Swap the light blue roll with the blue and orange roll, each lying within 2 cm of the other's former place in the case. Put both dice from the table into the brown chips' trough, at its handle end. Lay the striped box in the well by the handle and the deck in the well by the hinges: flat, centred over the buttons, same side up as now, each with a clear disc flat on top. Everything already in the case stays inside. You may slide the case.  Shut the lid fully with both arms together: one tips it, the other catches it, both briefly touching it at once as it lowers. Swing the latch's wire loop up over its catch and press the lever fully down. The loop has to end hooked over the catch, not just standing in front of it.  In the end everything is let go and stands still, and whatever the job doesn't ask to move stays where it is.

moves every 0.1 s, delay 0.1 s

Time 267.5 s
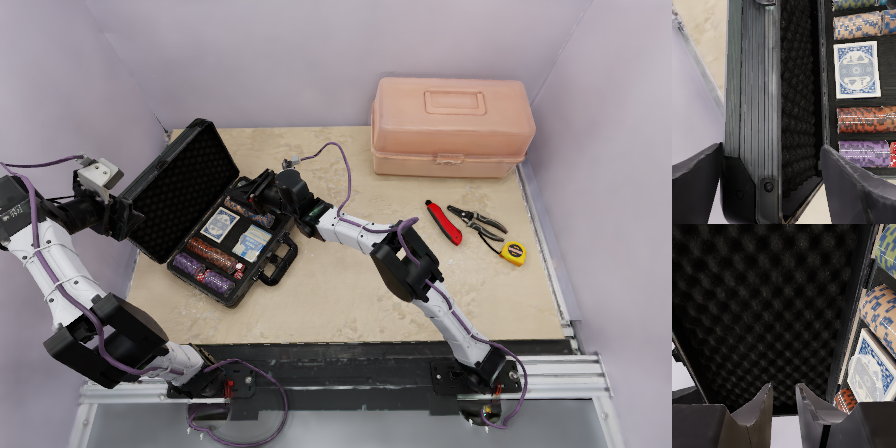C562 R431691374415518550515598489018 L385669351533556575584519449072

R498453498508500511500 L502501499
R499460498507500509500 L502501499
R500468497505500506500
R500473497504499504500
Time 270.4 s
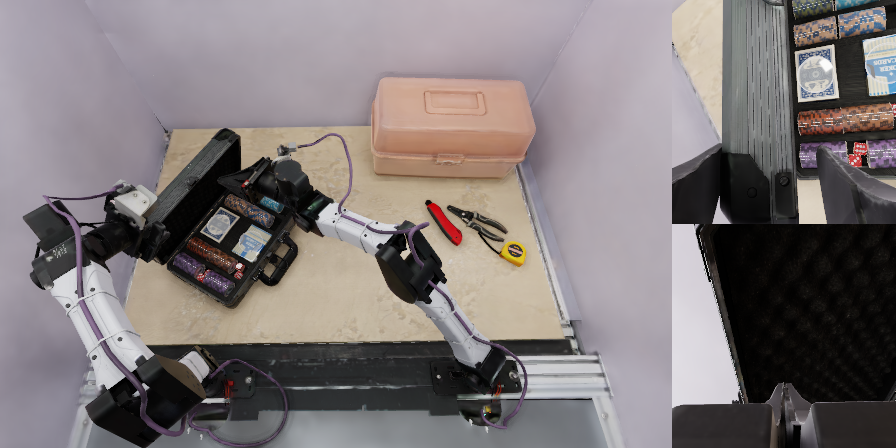C562 R430676374414505551504600497000 L403669340531553579579532448067

R498507501 L497502502505495512500
L497502502505495512500
R500497500 L496501503506495512500
R501496499 L495501503506495511500
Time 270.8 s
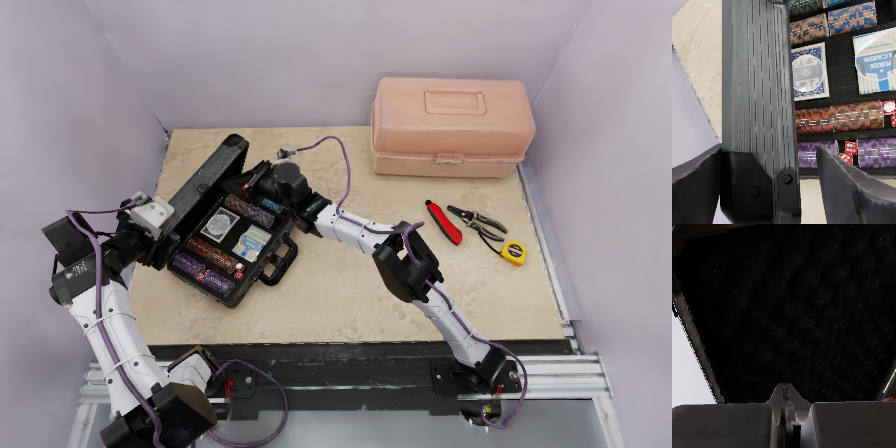C562 R429679375414507550506600496000 L408671337529553580577537448066

R502498499 L494500504507494512500
R502498499 L493499505507494512500
R503499498 L494499505507494512500
R503499498 L494499505507494512500
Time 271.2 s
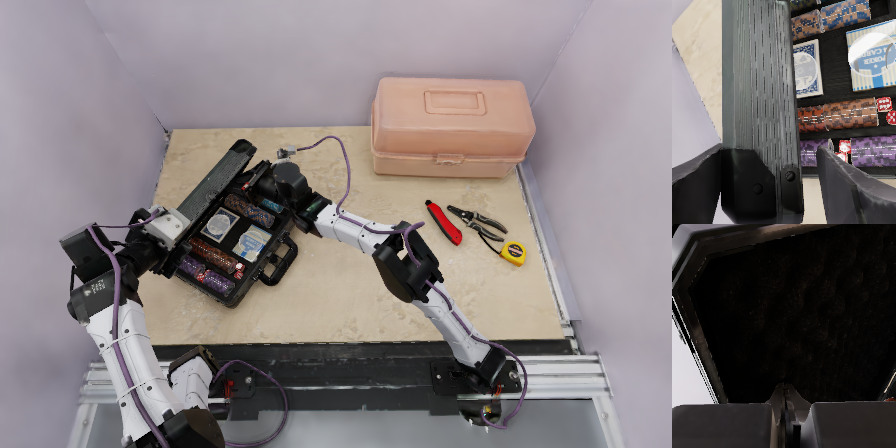C562 R429679375414507550506600496000 L411673335524551582574545450066

R504499497 L497501504507495511500
R505500497 L500503502506496510500
R506498497 L502505500506496508500
R507494496 L502505500505496508500
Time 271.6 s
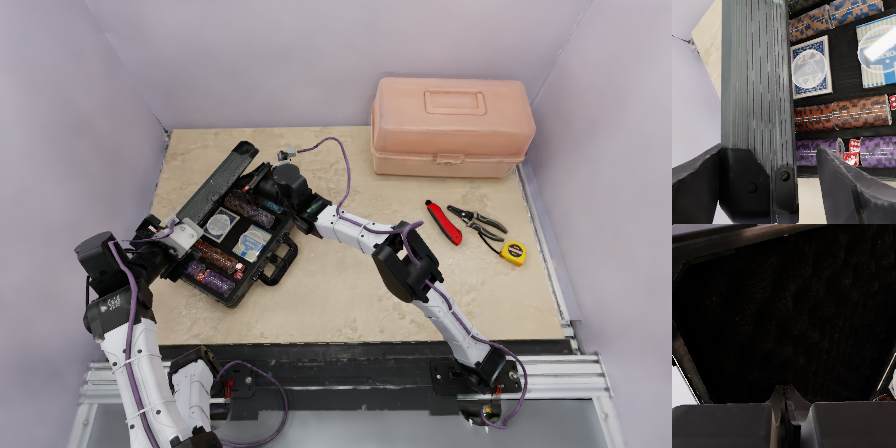C562 R430683374414510550508599494000 L413674333519548585569555453067

R507488497502500502500 L502506500505496508500
R508483497503500503500 L501506501505495508500
R509477497504500504500 L499504502506494508500
R509474497504501504500 L498504503505494507500
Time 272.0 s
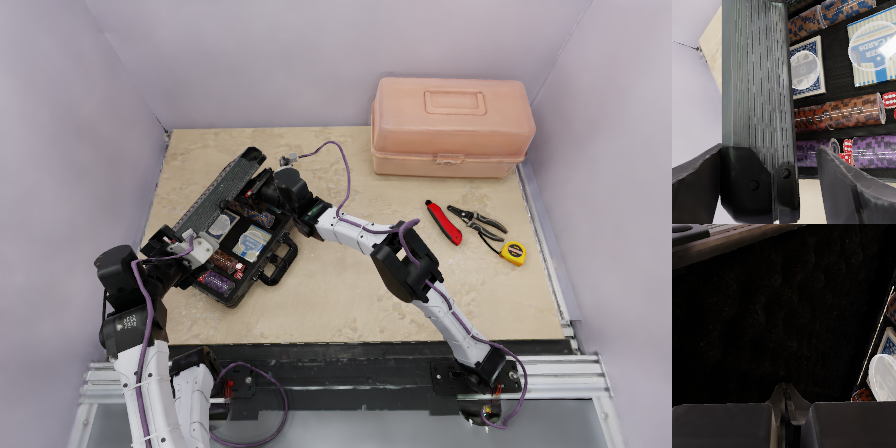C562 R431688373414515549512599491000 L417677331517546587564562455067

R509469497505501505500 L494501505504494505500
R509465497505501506500 L491499506504493504500
R510462497506501506500 L491499506504493503500
R510461497506501506500 L492496506504493503500
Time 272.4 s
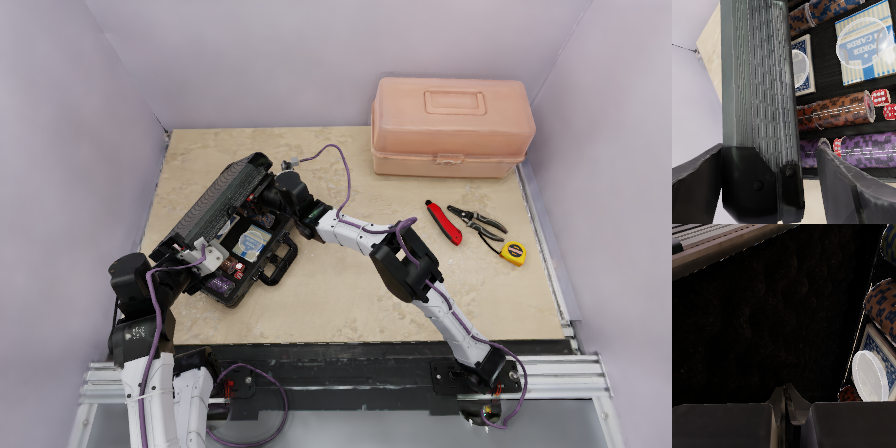C562 R431692372415518549514598489000 L419680329517546587563562454066

R511459497506501506500 L492495507505493503500
R511459497506501506500 L493497506504493502500
R511460497506501506500 L492497507504494502500
R509460498506500506500 L491495508504493502500
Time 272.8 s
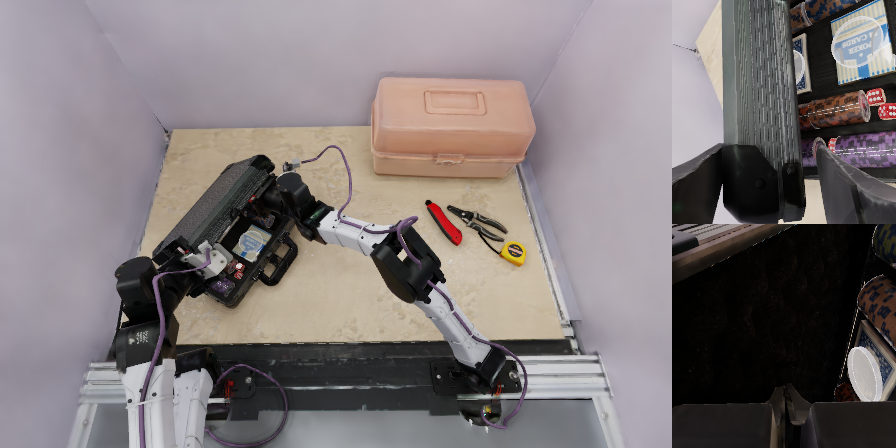C562 R432692372415519549515598488000 L421681328517546587563564455066

R508459499506500507500 L489494509504493502500
R508459500507500507500 L489493509504494502500
R508459500507500507500 L489493509504494502500
R508459500507500507500 L489493509504494502500
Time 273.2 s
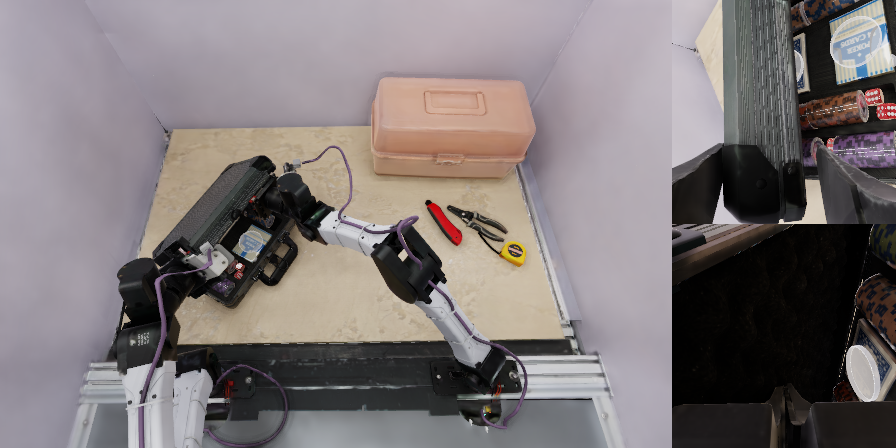C562 R433692371415519549515598488000 L421681328516546587563563455066

R506459499506500507500 L490493509504495502500
R504461499506500507500 L492491508504496502500
R503465500506500506500 L495491507504497502500
R502465500505500507500 L497493505503499502500
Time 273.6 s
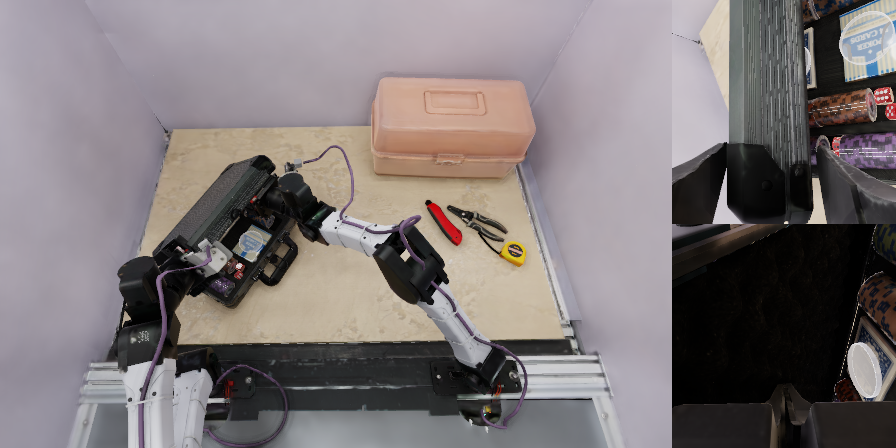C562 R434691371415519549516598489000 L418681330512545588564564459066

R502465500505500507500 L499494503
R501465500505500507500 L500497501
R501466500505499507500
R501466500505499507500
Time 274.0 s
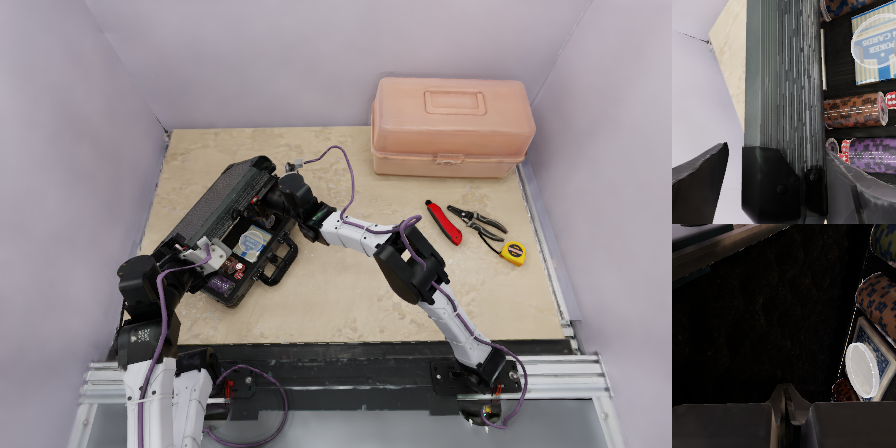C562 R434691371415519550516598490000 L418680330511544589564566460066

R501466500505499507500
R500467500505499507500
R500468500504499507500
R500469500504499507500
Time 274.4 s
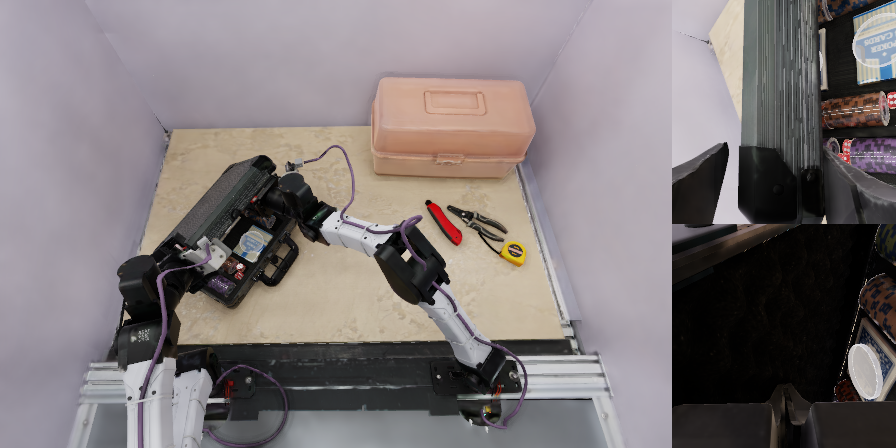C562 R434691371415519550516598490000 L418680330511544589564566460066

R500469500504499507500
R500470500504499507500
R500470500504499507500
R500471500504499507500
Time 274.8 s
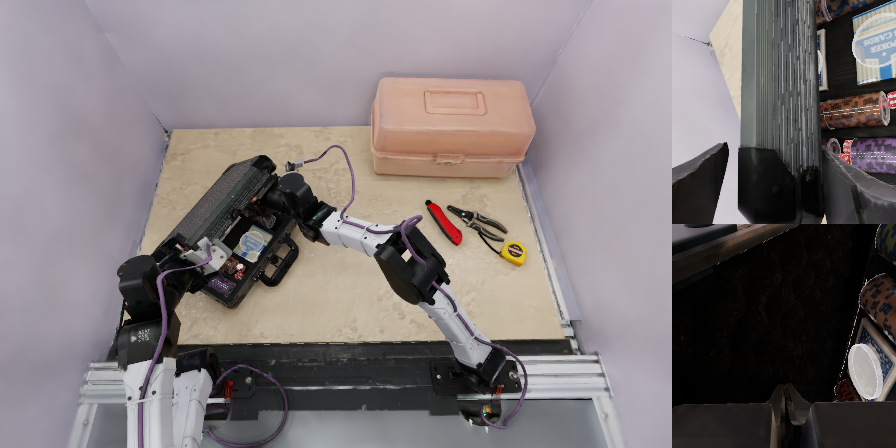C562 R434690371415519550516598490000 L418680330511543589563566460066

R500471500504499507500
R498493503503501503500 L503502498
R494511504502503501500 L508510495495503496500
R493515504501503500500 L510512494494503496500
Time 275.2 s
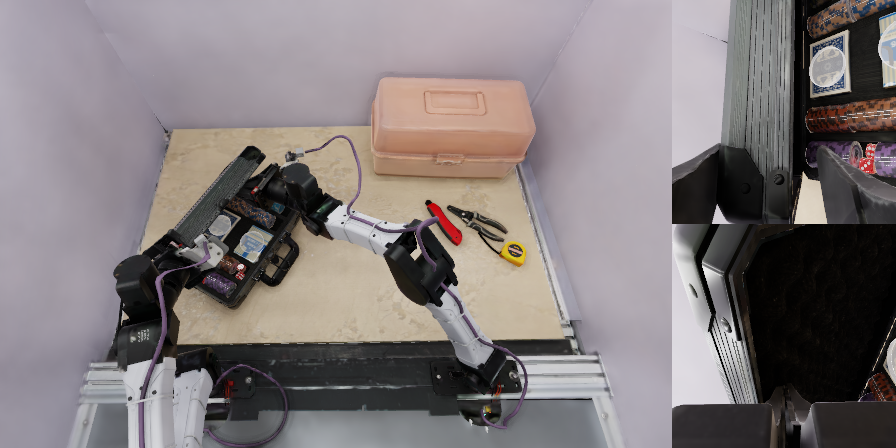C562 R435679370413512547510599493000 L415676332506539592562570466067

R494515505501503500500 L510512494494503496500
R495514506501503500500 L510512494494503496500
R495514506501503500500 L509512494494503496500
R495513506501503500500 L509512494494503496500
R495513506501503500500 L509512494494503496500
R496513505 L510512494494503496500
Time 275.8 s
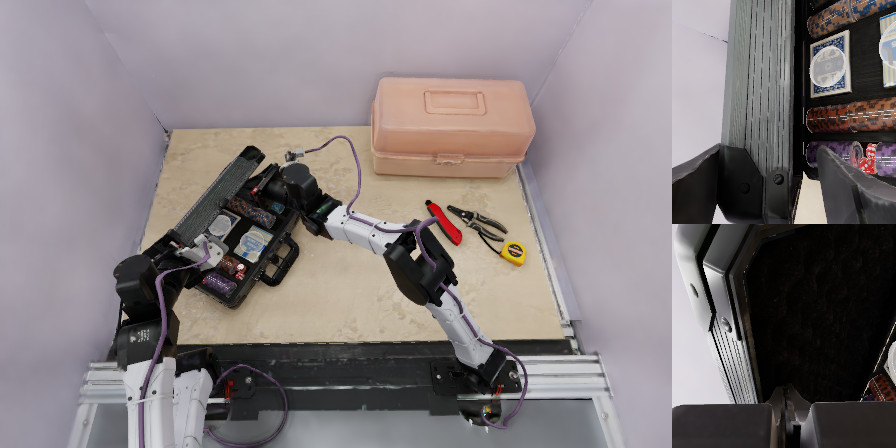C562 R435679371413511548509599494000 L415676332506539592562570466067

R497513504 L510513494494503496500
R498513503 L510513494494503496500
R499513503 L510513494494504495500
R499513503 L510513494494504495500
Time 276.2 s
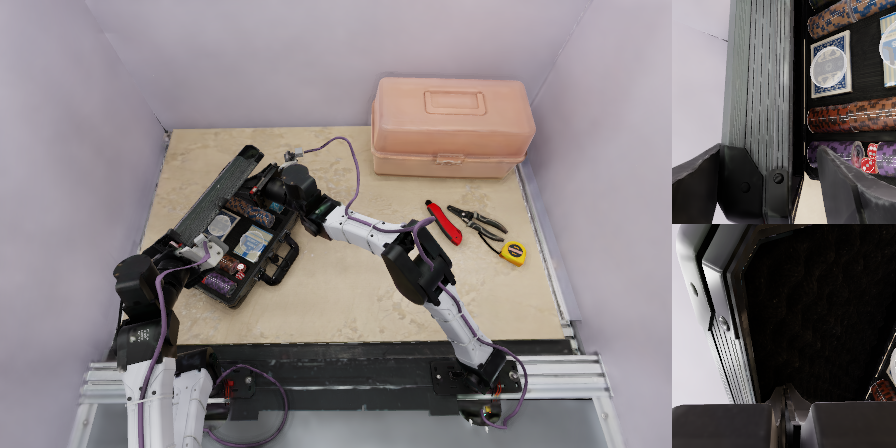C562 R435679371413510549508599494000 L415676332506539592562571466067

R501514502500501499500 L510513494494504495505
R503515500 L510513494494504495505
R506517499499500498500 L510513494495504496500
R509518497498500497500 L509512495495503496500
R511520496498500496500 L509511495496503496500
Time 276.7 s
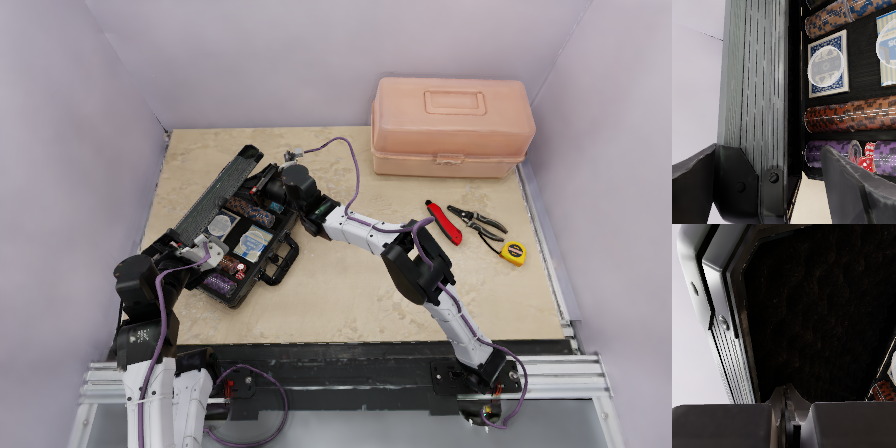C562 R435679371413509549508600495000 L416676332507540592562570465073

R513521496497500495500 L509510495496503496500
R514521495496500494500 L512503492495501497500
R515521495495500493500 L514496490494500499500
R515521494495500493500 L516486486493497501500
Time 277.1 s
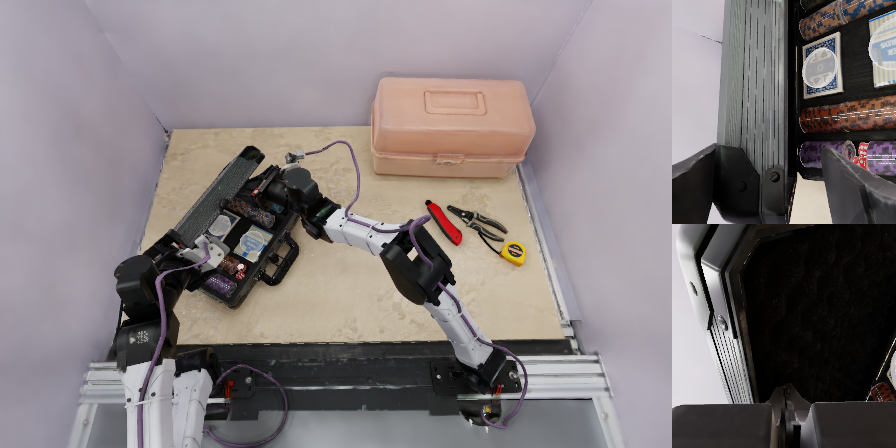C562 R436681371413508549507600496000 L418677330509543590563567462073

R514515493496500493500 L514477485493494503500
R515511493496500494500 L511471484494491504500
R516510492496499493500 L504470484494486505500
R520524488493498490500 L488466490498479508500
